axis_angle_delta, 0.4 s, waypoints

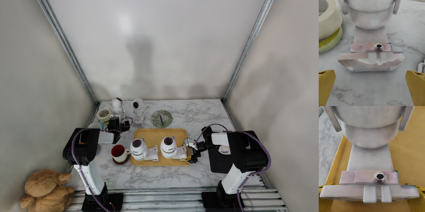R 244 -144 43, -2 84 -55, 100 2 1, 88. L 467 305 52, 82 13 -56, 18 -98 3, 91. Camera -116 -2 841, 69 1 -72, -1 -100 -2

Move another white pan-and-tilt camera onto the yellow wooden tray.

right position: 0.0 0.0 0.0; rotation: 0.30 -0.96 0.02 0.5; gripper: 9.3
left position: 0.0 0.0 0.0; rotation: 0.69 0.32 -0.65 0.1; gripper: 9.3
